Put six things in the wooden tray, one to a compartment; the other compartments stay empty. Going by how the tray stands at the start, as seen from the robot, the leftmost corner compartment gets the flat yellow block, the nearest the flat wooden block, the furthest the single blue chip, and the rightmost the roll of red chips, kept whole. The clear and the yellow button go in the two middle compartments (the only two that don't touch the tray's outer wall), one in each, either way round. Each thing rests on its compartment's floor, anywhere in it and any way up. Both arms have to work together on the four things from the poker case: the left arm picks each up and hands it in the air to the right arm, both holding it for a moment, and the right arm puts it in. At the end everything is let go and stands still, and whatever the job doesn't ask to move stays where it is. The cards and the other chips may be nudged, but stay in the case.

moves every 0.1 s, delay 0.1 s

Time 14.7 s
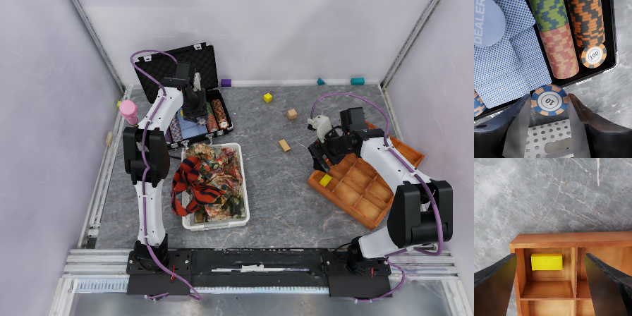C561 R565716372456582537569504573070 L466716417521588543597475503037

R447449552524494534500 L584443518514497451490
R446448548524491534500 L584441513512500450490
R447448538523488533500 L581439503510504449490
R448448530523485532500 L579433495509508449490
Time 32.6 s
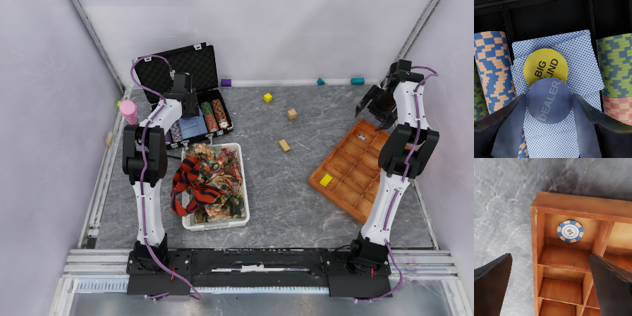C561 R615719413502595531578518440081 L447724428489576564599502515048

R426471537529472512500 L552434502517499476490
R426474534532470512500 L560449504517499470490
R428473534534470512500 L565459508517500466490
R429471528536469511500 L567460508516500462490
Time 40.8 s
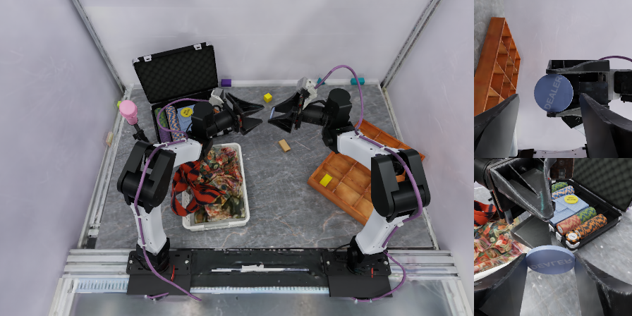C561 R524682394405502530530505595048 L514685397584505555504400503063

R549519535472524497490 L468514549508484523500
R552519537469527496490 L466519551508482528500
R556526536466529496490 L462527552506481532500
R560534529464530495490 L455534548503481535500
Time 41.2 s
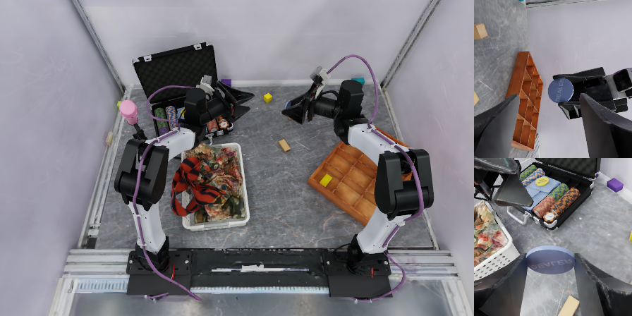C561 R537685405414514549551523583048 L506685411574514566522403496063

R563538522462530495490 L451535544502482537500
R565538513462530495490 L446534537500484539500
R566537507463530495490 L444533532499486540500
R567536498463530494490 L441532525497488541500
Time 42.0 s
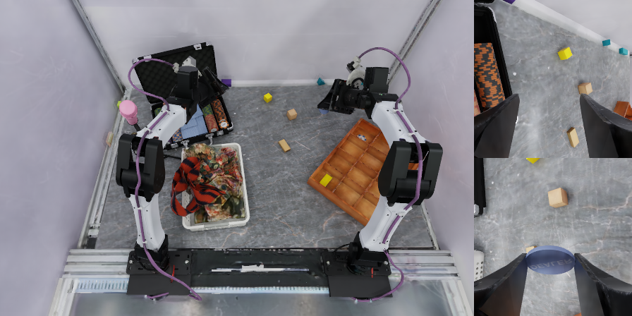C561 R575701415455561565586548515048 L479697431532548581578438506063

R567534460462528493490 L433529498488496541500
R565533451461528493490 L434527495487498540500
R562532444461527493490 L434527492486499539500
R560532436460526492490 L440531495487500533500
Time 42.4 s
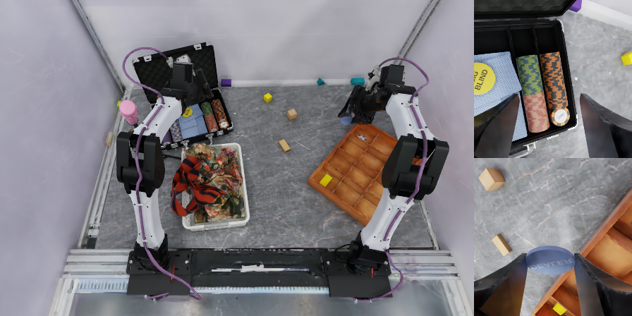C561 R594709407476583550589540476048 L462703432510562578594469513063

R557531431460525492490 L446534498487500529500
R551528430461523492490 L458535505490500521500
R546525431464521493490 L468533510493500515500
R534518442471516494490 L478525510496501509500
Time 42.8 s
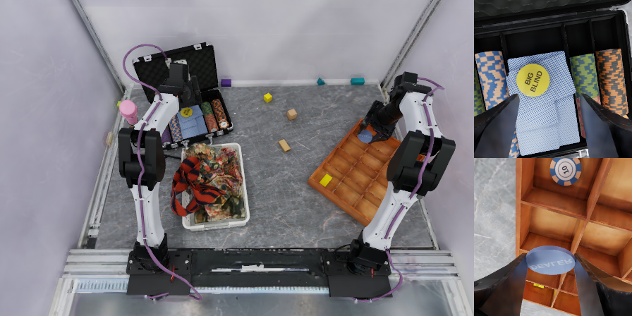C561 R611717391493597523582519446048 L449713433494571571599494514063

R524512453477512496490 L484515510498500506500
R513505468485507498490 L489504508501500503500
R507502479490504499490 L491497507502500502500
R503500486494503500490 L493495504
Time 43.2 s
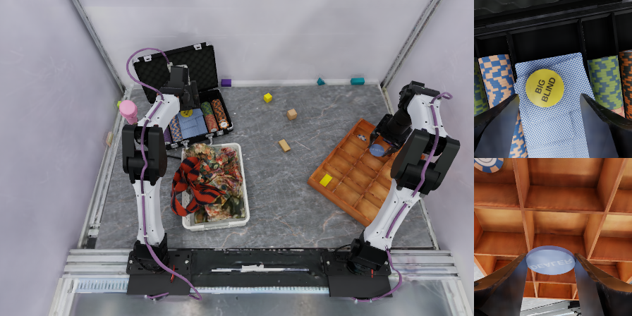C561 R619721381499600504576504435048 L446720434491573568599500513063

R502500489496502500490 L493495504
R502500490496502501490 L493495504
R501500491496502501490 L493495504
R500500492497502501490 L494495504
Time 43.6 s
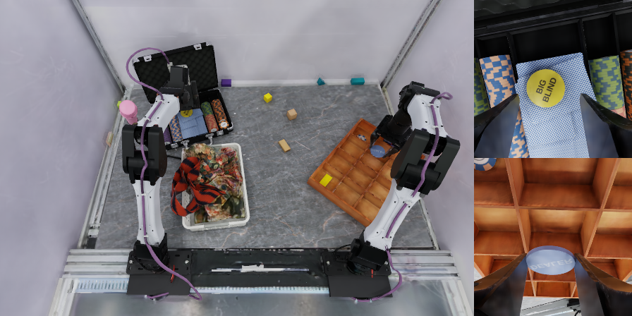C561 R619721379499600502575502434047 L445720434491573568599500513063

R500501494 L496495504
R501501496 L498496503
R501501497 L500496502
R500501498 L501498501
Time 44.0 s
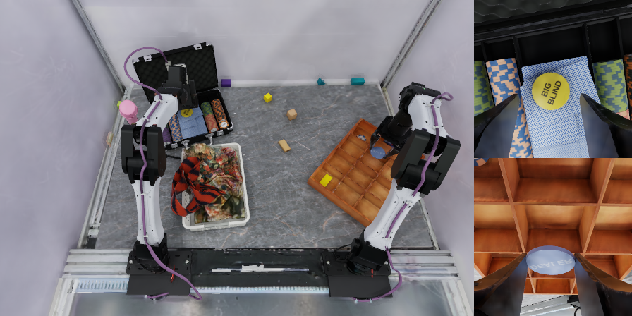C561 R619721378499600501575501433047 L444719435490572568599501513063

R499501498
R499501499
R499501499
hold
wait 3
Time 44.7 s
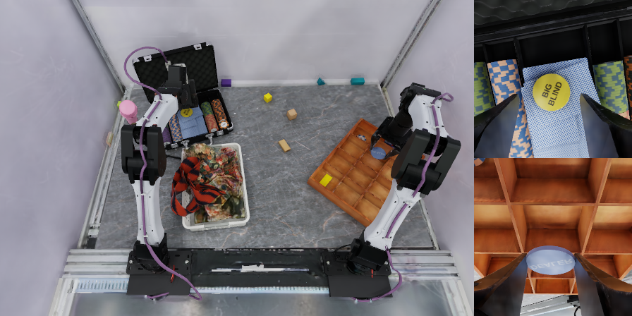C561 R619721378499600500574501433047 L444719435490572569599501514063

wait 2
R500501500 L500501500
R500502500 L500503501
R500507501 L501507501
R501511502 L501512501
R502519503 L502519500
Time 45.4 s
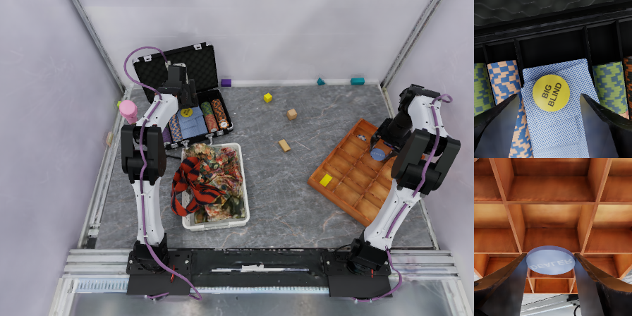C561 R619722377498600498574500433047 L444719436490571569599501514063

R503525505 L501526499
R503529506 L501533496
R504531507503500499490 L500539493495499501500
R504529508503500499490 L500538491495499501500
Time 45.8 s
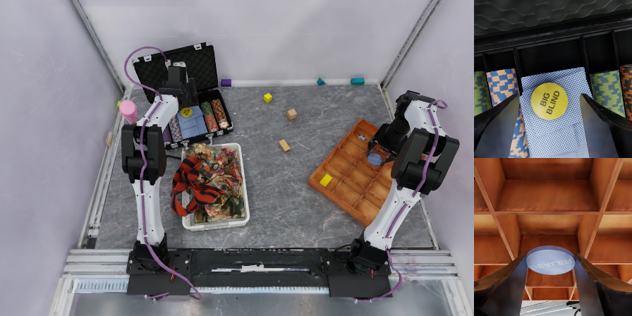C561 R618728375498600497574500433047 L444719438490569572599500514063

R504526509503500499490 L499534491495499501500
R504519509503500499490 L500527492496499500500
R504514508503500499490 L501523493496500500500
R504509507503500499490 L501522492496500500500
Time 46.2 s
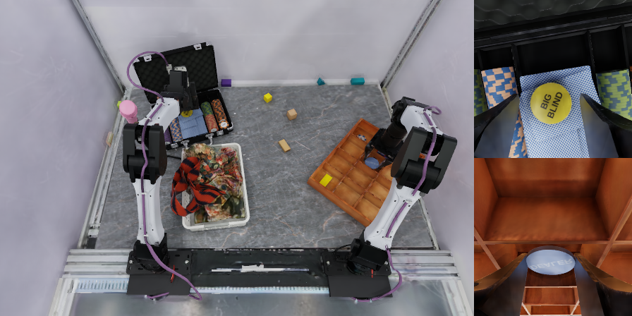C561 R618735375498600497574500433047 L444723438489569571599501514063

R503507506 L501523491495500500500
R503505505 L501523490495500500500
R503504505 L500523490495500500500
R503504505 L501522490495500500500
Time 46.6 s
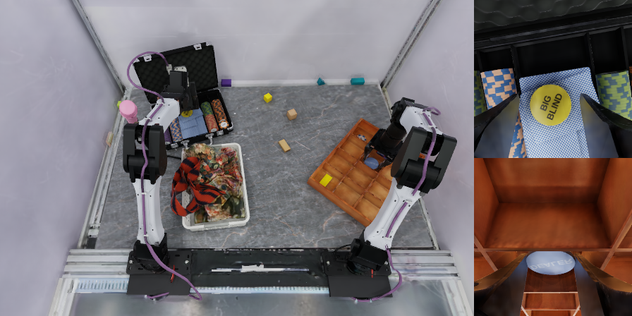C561 R618736376498600498574500433047 L444725437489569571599501514063

R503504504 L501514494496500500500
R502503503 L501505498
R501502502 L501501499
L501501499
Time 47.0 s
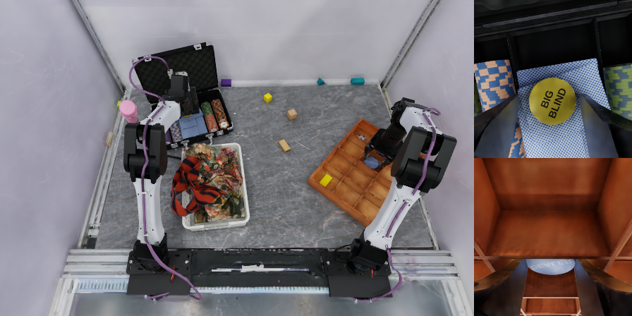C561 R619737377498600499574501433047 L444729436489571569599501515063

hold
hold
hold
hold
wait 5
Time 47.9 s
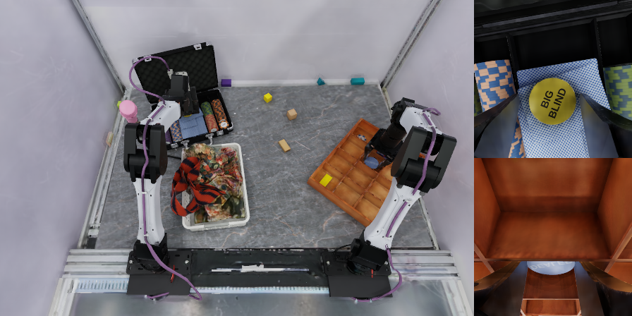C561 R619737377498600499574501433047 L444729436489571569599501515063

hold
hold
R500499500500499500514 L501501499500500500474
R500499500500499500510 L501501499500500500474
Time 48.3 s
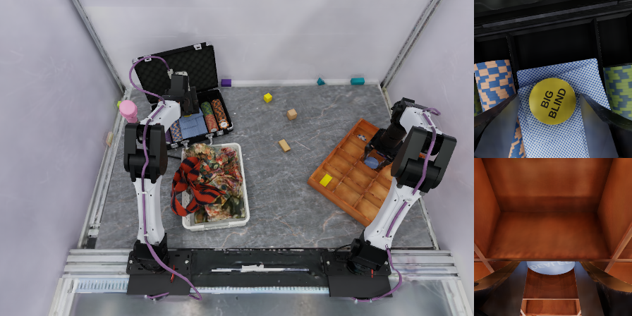C561 R619737377498600499574501433048 L443729436489572569599502515060

R500499500500499500508 L501502499500500500480
L500501499500500500490
L500501499500500500490
L500501499500500500490
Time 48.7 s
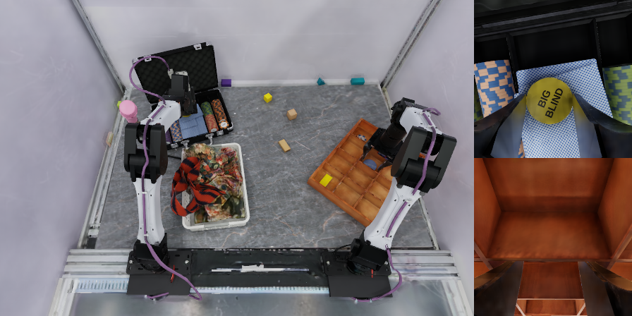C561 R619737377498600499574501433057 L444729436489572569599501515048

R500493501 L500498499
R500486501 L500495499
R499469503501500500500 L501486499
R497455504502499500500 L501477498
R488446513508496502524 L504463493
R479443521514493504524 L506450489501500499490
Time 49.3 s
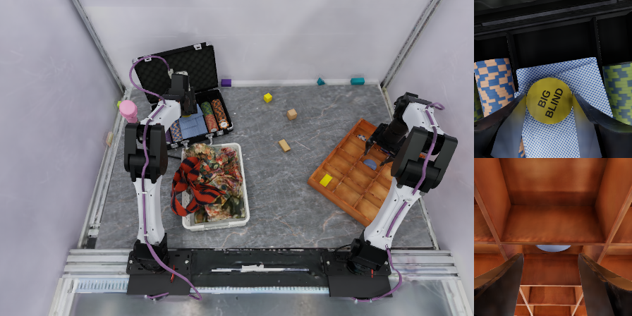C561 R620731379499600501575501433060 L444728435489573568599502515048

R463447535523487507518 L515440487505500494490
R449449550531482509500 L523429487509499490490
R440453557537478511500 L537426495515498482490
R439457561540476511500 L547433499517498475490
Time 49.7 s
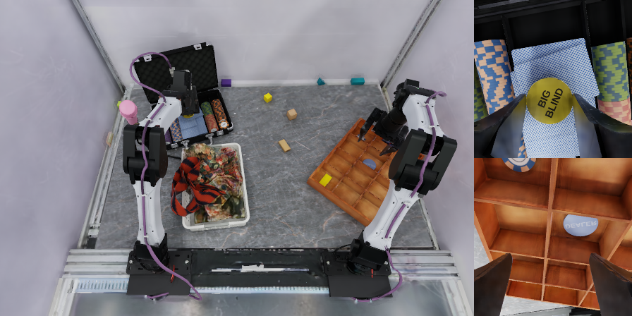C561 R612720387493598516581515443081 L448721430491575566599500514048

R438460558542475512500 L556448501517499469490
R436461553542474512500 L562457504517500464490
R434460547543472511500 L565457505517501461490
R432456544544471511500 L567448506518501459490
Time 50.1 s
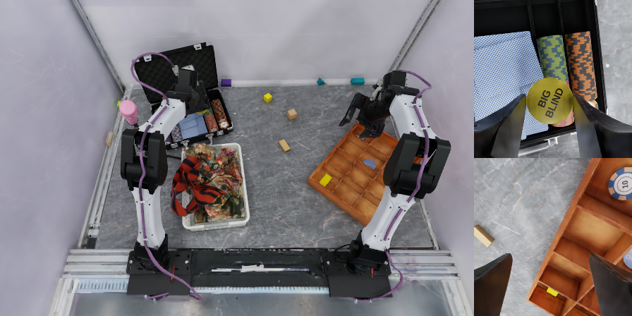C561 R595714401476588542588538470081 L463715428507570571596475515048

R431452537545470511500 L568438503518502457490
R430449531546469511500 L568432500519504456490
R430447521546468510500 L566430493517506456490
R429445513546468510500 L564430488515507456490
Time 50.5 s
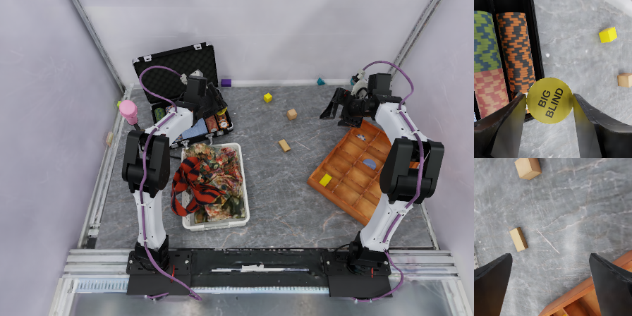C561 R576709409455568558586551507081 L482712426529560574582444513048

R430443504547467509500 L561430480513509456490
R431442496547466509500 L559429474511511456490
R433442486547465509500 L555428467510514457490
R435442479547465508500 L552425462509515457490
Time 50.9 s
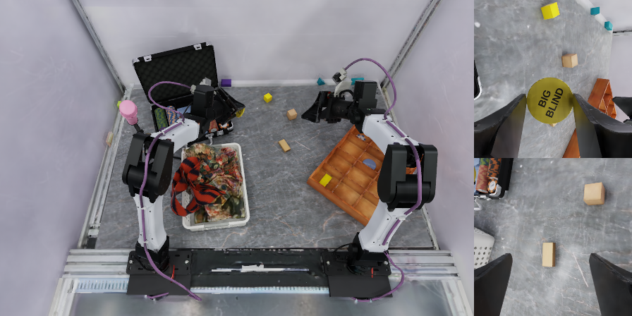C561 R558703409434544560574549545081 L499708418552546572558419510048

R439442468547465508500 L546425455507517459490
R441442461547465508500 L542425449506519460490
R448444456545467507500 L535426450505519463490
R453446454544468506500 L529429452506518467490
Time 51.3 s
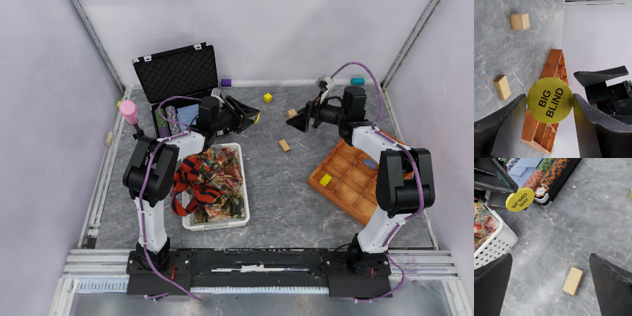C561 R541695402415520548552534578081 L513701406572528563529405509048

R465454459537474505500 L519435461507515473490
R475461465530480504500 L512441469508512479490
R485470475522487503500 L505447480509508484490
R491476482515491502500 L500453487510505488490
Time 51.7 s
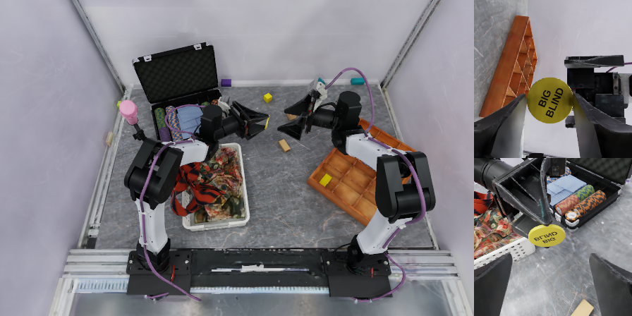C561 R531687393405506532532512594081 L520695396583515553510401511048

R494481486511494502500 L498458490510503491490
R495483488509495501500 L498462491510502493490
R496484489508496501500 L497463492510502494490
R496486489507497501500 L498464493510502494490
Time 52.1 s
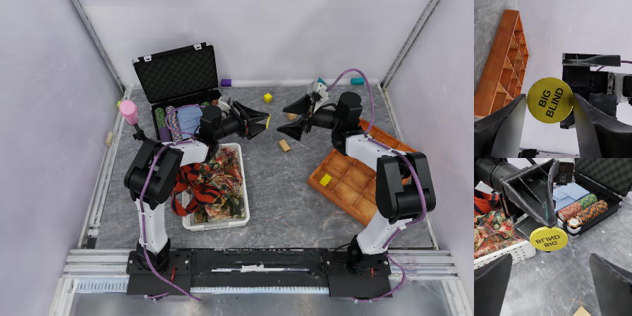C561 R530685392404503529529507595081 L521692395585511552506401511048

R496487490506497501500 L498467494510502495490
R497492493504498501500 L498477496508501496490
R498497497 L499491499504500499490
R500502500 L499502501
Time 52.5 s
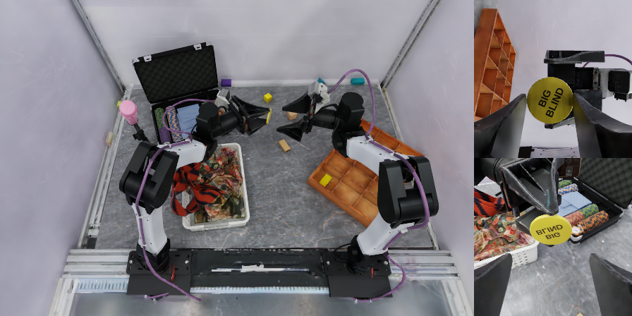C561 R529680389403500526526501597081 L521682393586501551501400501048

R501504501 L499507502
R501503501 L499507502
R500503501 L499506502
R500502501 L499506502
R500502501 L499506502
R501502501 L499505502
R501502501 L500505502
R500502501 L500504502
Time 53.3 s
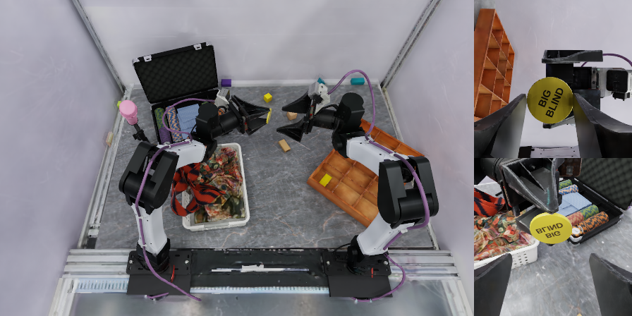C561 R529680389403500526526500597081 L521682393586501551501400501048

R500502501 L500503502
R500502501 L500502502
R500502501 L500501502
R500502501
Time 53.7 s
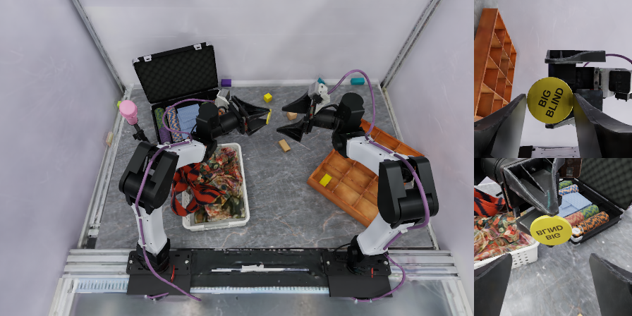C561 R529680389403500526526501597081 L521683393586502551502400502048

R500502501
R500502501
hold
R498502502
R495502503
R487503505
R480503508
R475501511
R475497514
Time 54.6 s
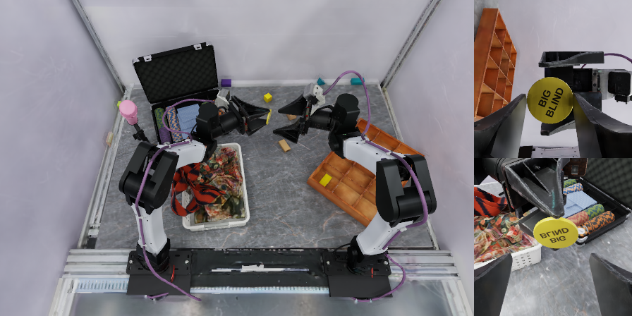C561 R525683388403501524524503597081 L521683393586503551502400502048

R482493514502502500500
R488493512503503500500
R494494510502503500500
R498495509502503500500
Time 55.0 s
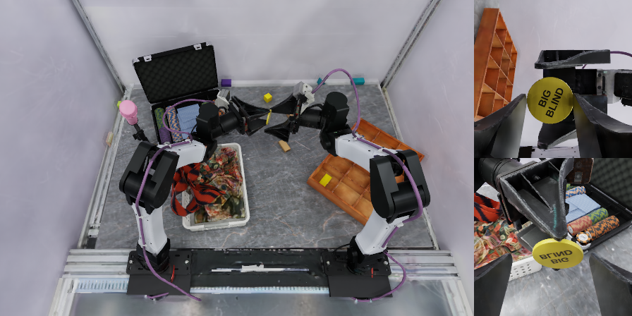C561 R519683390403501524524503597081 L521684393586503551502400502048

R498494508
R499494507
R499494507
R499494507503501501500
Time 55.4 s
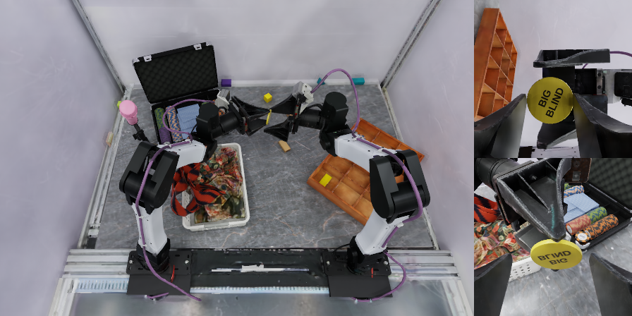C561 R519683390403502525525504597081 L521684393586503551502400502048

R499494506503501501460
R499496504502500500460
R499497502502500500467
R499496500502500500490
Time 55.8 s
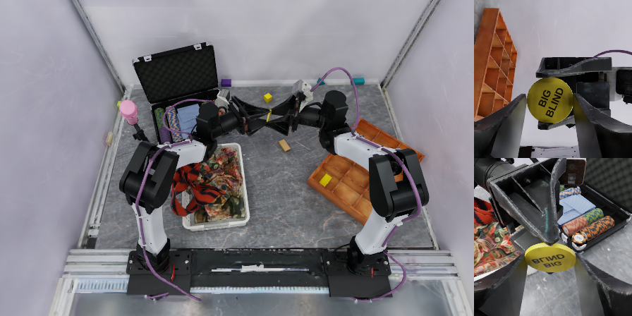C561 R519682392403501526526503597048 L521683393586503551502400502048

R499498500501500500490
R499498499501500500490
R499498499
R499498499
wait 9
L500501499500500500516
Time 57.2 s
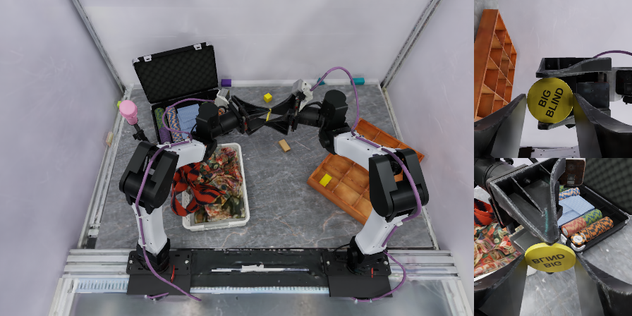C561 R519682392404501526526502596048 L520683393586502551502400502048

L500501499500501500516
L500501499500501500514
R503499501
R505499502
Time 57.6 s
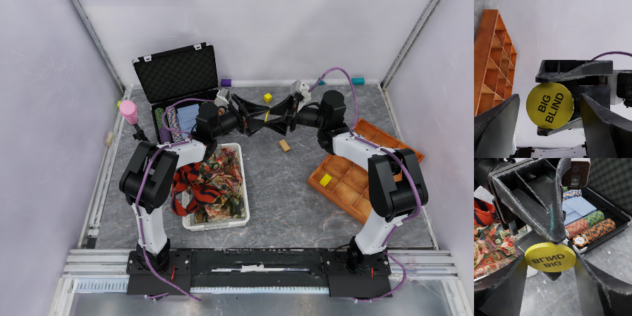C561 R518682391403501525525501597048 L520683393586502551502400502062

R505499502
R504499502
R506499500 L496500501
R509499499 L493500502
R516500499498502500490 L486501507500499501500
R522502499496503500490 L481502511499498502500
R529509504489507499490 L476506524499493506478
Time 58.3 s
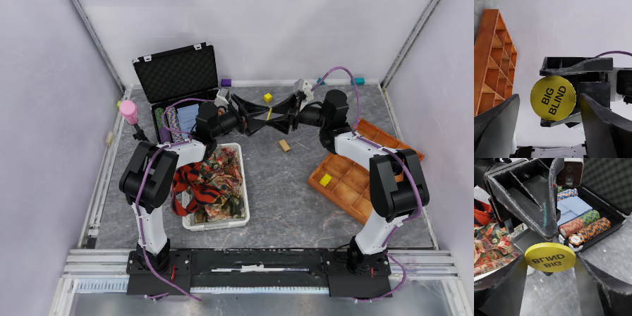C561 R520681393404501528528501596048 L519683394586503551502400502062

R534518508481511499490 L476510533498490511478
R538528515471517498490 L481514542498487517484
R540534519464522498490 L485520549497483522500
R543535520461526497490 L484529550495481528500
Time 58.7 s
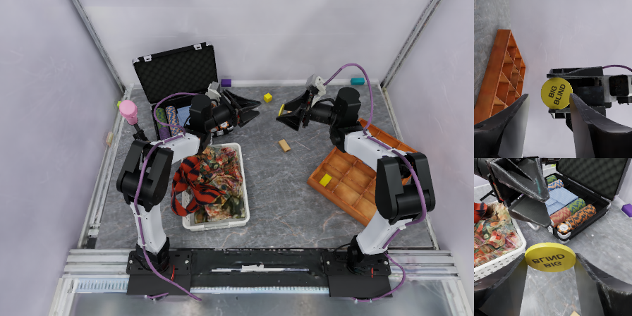C561 R531683397408505538538511592048 L513683403581508558509400501041

R546531520461528497490 L480537548492479532500
R549529515461529496490 L474540541491480536500
R551530510461530496490 L470541535490481538500
R553532502461530495490 L465542526489484540500
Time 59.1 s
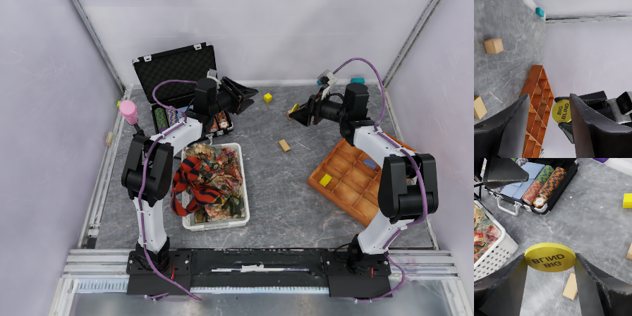C561 R545690404421524557561536571048 L510687418565527571533406506041

R553532495461530495490 L461542519488486541500
R555532487461530495490 L456542510487488541500
R555532481461530494490 L453541503486490542500
R556533473461529494490 L450540496486492542500
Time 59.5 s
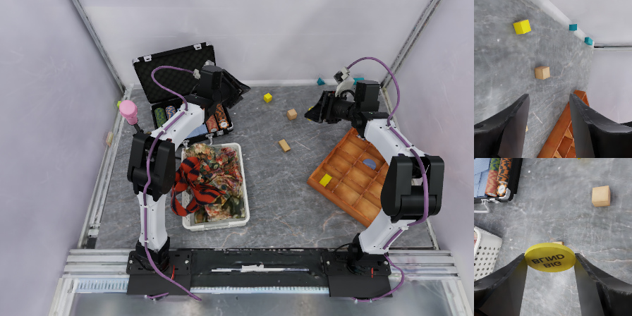C561 R561698405441548565579549536048 L501694427542550576560422518041

R555533466460529493490 L449537491485493543500
R554534458460529493490 L447535485485495543500
R553536452459529493490 L446532482484497543500
R551538444458528492490 L446531478483499542500
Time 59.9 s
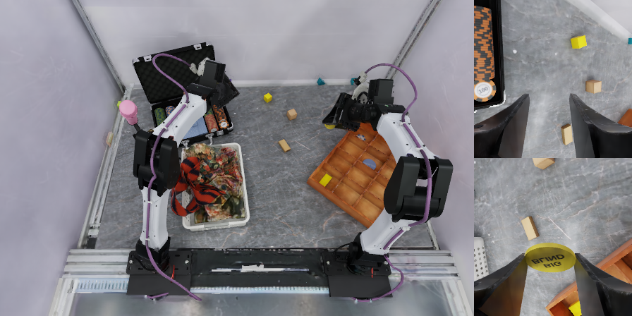C561 R577704399463571560588548497048 L490701428516567573582450528041

R550538439458527492490 L447529476483500541500
R547539433457527491490 L451532480484501536500
R545540428456526491490 L454535485486501531500
R540539427457524491490 L463535495489501523500
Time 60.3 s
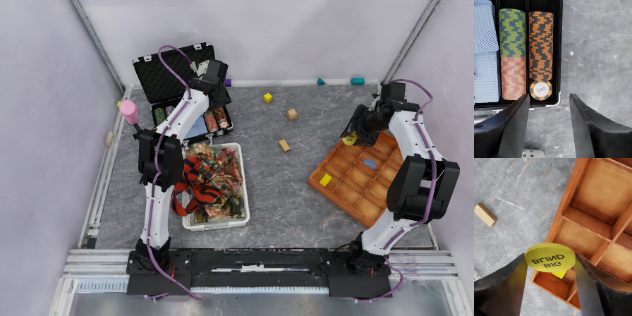C561 R593710385483590541586534461048 L478708425493577564593482532041

R536535428459522491490 L469533502492500517500
R526528439466517493490 L478524505494500512500
R518523449472513495490 L480516506497499508500
R508518462479508498490 L484505504499499505500
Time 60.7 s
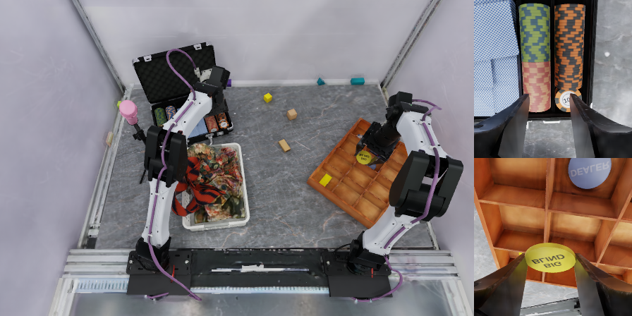C561 R604717370497599516578512438048 L473719425484580558595497530041

R502516471484505500490 L487499501499499504500
R499515476486503501490 L490497500500499504500
R498515479487503502490 L491497499500498503500
R497515480488503502490 L492498499500498503500
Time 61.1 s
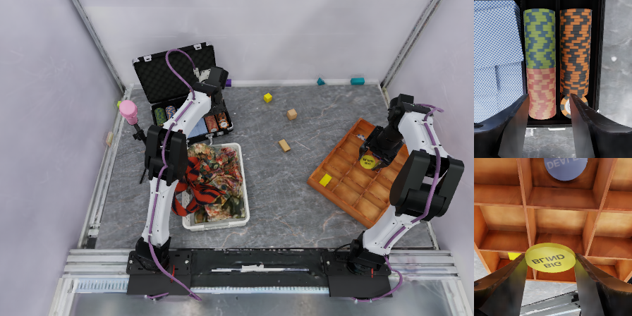C561 R606718367500599510576506435048 L472720426483580558596499529041

R497515480488503502490 L492498499500498503500
R497513483490502502490 L492498499500498503500
R498508487493501501490 L494498499
R500502494497501500490 L495498498
